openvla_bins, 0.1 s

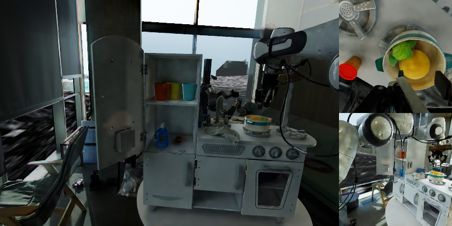R 449 -32 943, -3 89 45, -87 20 -46, 49. Camera 313, 3 -97 -22

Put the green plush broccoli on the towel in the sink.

130 130 129 127 115 122 141
